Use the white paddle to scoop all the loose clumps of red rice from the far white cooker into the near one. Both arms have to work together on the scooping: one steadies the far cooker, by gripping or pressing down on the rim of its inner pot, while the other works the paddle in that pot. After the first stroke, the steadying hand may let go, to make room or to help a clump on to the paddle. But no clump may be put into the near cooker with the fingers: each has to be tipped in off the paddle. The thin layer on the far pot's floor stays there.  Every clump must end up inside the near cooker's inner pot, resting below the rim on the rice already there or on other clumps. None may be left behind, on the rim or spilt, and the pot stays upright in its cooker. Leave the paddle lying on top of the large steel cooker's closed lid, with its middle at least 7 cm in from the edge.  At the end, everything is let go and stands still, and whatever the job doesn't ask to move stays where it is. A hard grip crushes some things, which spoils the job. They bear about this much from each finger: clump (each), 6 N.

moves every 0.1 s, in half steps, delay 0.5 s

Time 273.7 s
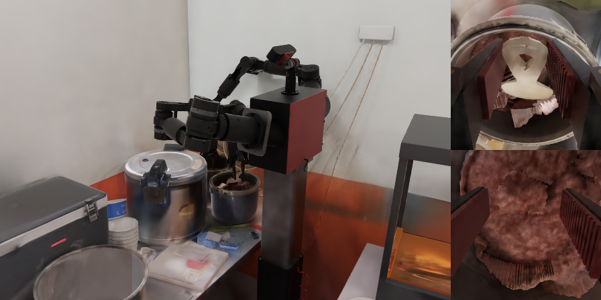C521 R474735784496600506586500551055e529580771 L513702687504597522405511472031e437606632

R498508500 L488508518512498502490
R498508498 L483508523511496504490
R500508500 L483510523511496504490
R500510500 L483508523511498504490e498528491
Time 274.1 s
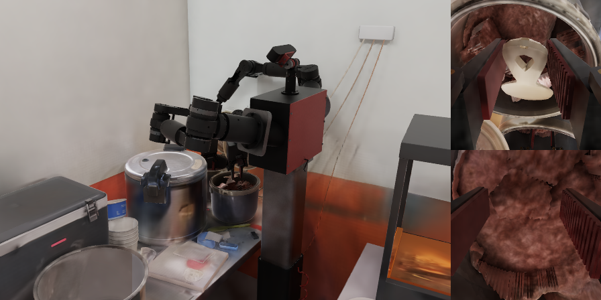C521 R474740784496600506586500551055e527584771 L511704691499592540405511472031e435609630

R500508500 L486508519511498504490e496532489
R500508498 L486510519510496502490
R498508500 L485510521510498502490
R498506500 L483508523510498502490
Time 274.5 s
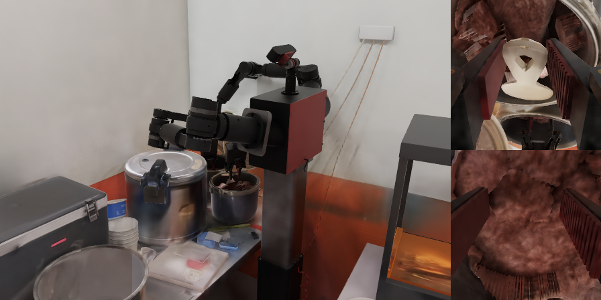C521 R474742784496600506586500551055e527586771 L508705695497588548405512471031e434614629

R500506500 L483508523509496504490
R500506498 L483508523509496504490
R500506500 L483510521509498504490e500530490
R500506500 L486508519508498502490e499532487
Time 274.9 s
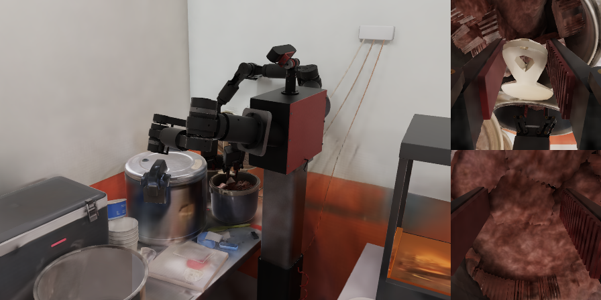C521 R474743784496600506586500551055e527587771 L505706700493583555405512470031e434618627

R500506500 L489508514506498501490
R500506498 L491506512506498501490
R498504498 L491506514506498501490
R500504500 L489506514505498503490
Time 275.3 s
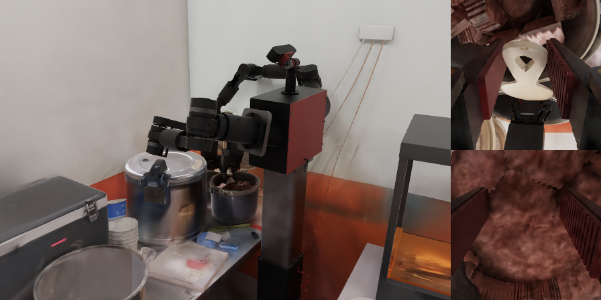C521 R474744784496600506586500551055e527588771 L500708705490579560406512469031e433621626

R500504500 L489504512505498503490
R500504500 L491504512
R498504500 L494504511504498501490e500520492
L494504509e500522490
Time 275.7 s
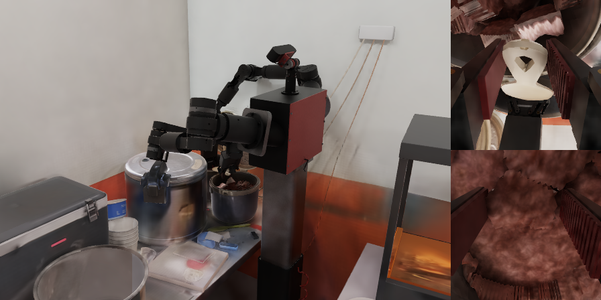C521 R474745784496600506586500551055e526589771 L498709708488576564406513468031e433625625

R500502500 L494506507504500501490
R500502500 L494502509
L494502507504498501490
R500502500 L495502505
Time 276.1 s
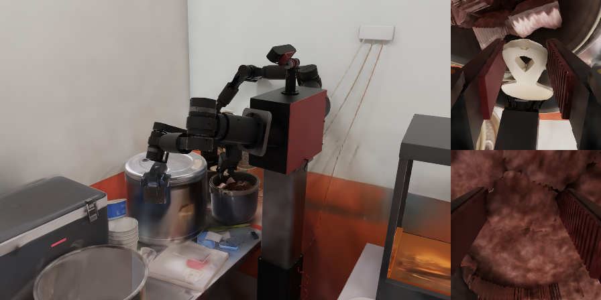C521 R474746784496600506586500551055e526590771 L496710711486573566406512467031e433626624

R500504500 L497504505
L497502505502500500490
L497502505
L497502504502500502490
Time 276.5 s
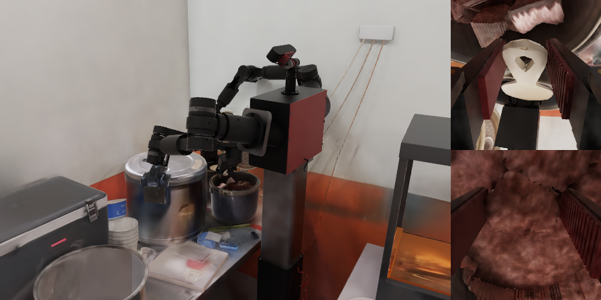C521 R474747784496600506586500551055e526590771 L495711712486572568407513467031e434629623

L497500504e503514495
R500502500 L497500504502498500490e502516492
L497502504
L497502504502500500490
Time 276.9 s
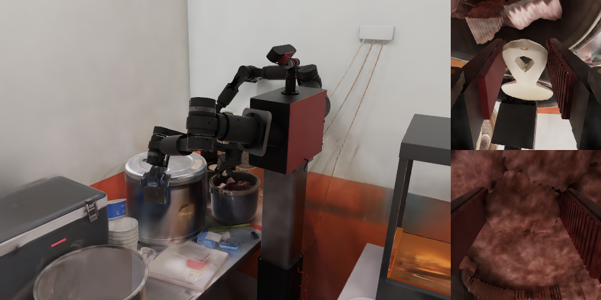C521 R474747784496600506586500551055e526591771 L494711714485571569407513466031e434630623

L497502505
R500502500 L497502504
L497502504502500500490
L497500504
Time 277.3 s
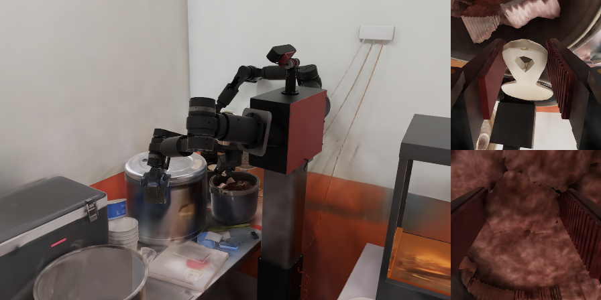C521 R474747784496600506586500551055e526591771 L493712714483570570407512466031e434632622

L497500504502500500490
hold
hold
hold
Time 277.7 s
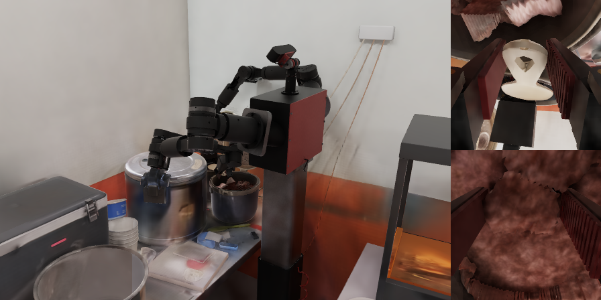C521 R474747784496600506586500551055e526591771 L493712715484569571407513466031e434632622

hold
R500502500500500500489
R500500500500500500489
R500500500500500500491
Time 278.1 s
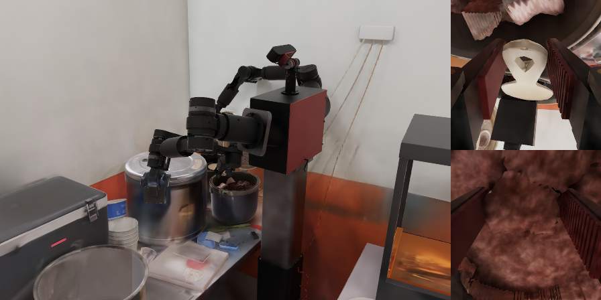C521 R474747784496600506586500551055e526591771 L494712715484568571407513466031e434633622

hold
hold
hold
R500488498
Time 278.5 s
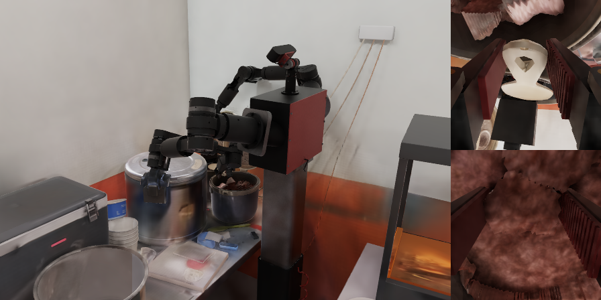C521 R474748784496600506586500551048e526591771 L494712715484568571407513466031e434633622

R500476498
R498478498
R498490500
hold
hold
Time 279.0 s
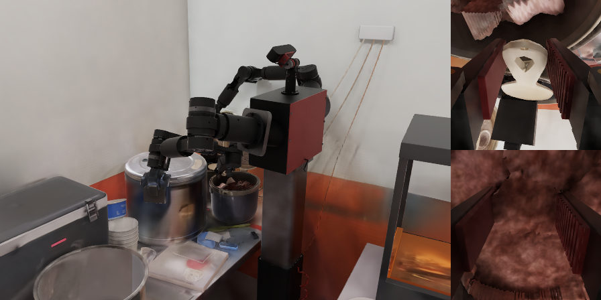C521 R474747784496600506586500551042e526591771 L494712716484568571407513466031e434633622

hold
R500488500
R500476500
R500470498500502498500
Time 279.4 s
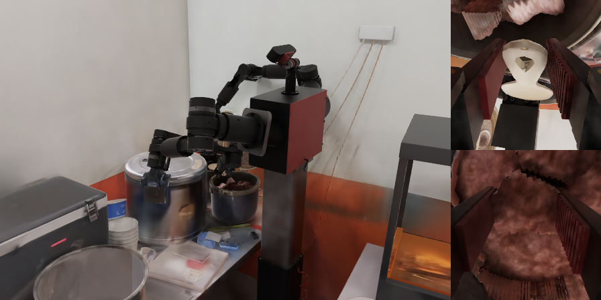C521 R473744782496600505586501551042e526588771 L494712716484568571407513466031e434633622

R500470498
R500470498
R500474498
R500474498500502500500
R503472496
R501470494500504498500
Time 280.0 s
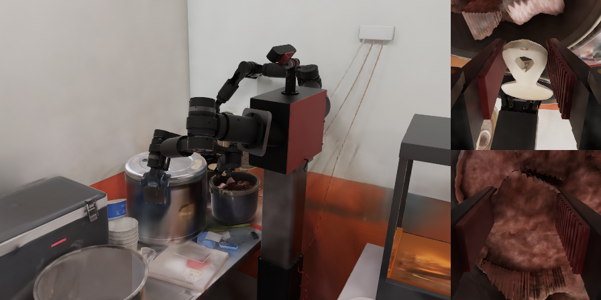C521 R473740782496600505586501550042e527585770 L494712716484568571407513466031e434633622

R501470494
R501470496500502498500
R503470495500504498500 Le503510496
R501478496 Le503512496
